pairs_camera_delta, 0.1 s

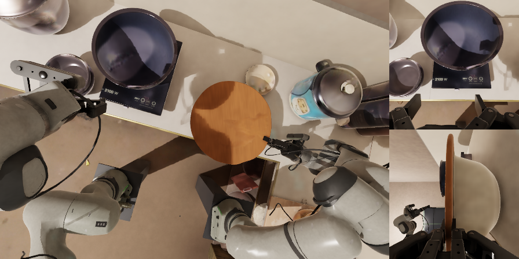R 342 45 848, -90 -42 -9, -12 6 99, 11. L -314 -99 521, 2 -39 92, 96 28 10, 88. Camera 932, 12 -6 -99

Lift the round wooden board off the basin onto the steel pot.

R: position x=+1 y=-1 z=-11 rotation rx=-0.1 ry=+0.0 rz=+0.0 grip=-11
